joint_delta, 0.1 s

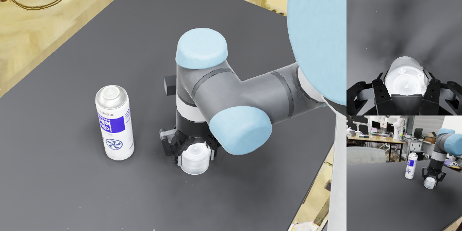R joints -208 -72 133 -151 -90 12, 433 -81 35, -1 1 -100, -65 -76 0, 55. Camera 157 344 800, 38 -49 -78, -79 -61 0

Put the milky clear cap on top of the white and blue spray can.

R503388459651500503460
